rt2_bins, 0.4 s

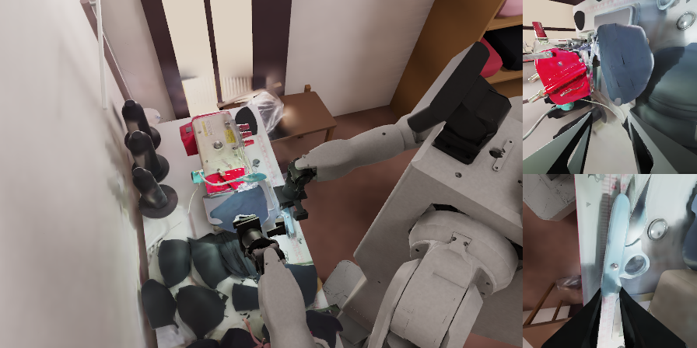R 426 -43 25, 9 18 -98, 53 83 20, 24. L 443 157 191, 72 -33 -61, -52 33 -79, 48. Camera 122 468 1191, 33 -41 -85, -78 -63 0

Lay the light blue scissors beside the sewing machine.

0 127 126 122 127 128 127 255 128 128 128 128 128 128 114
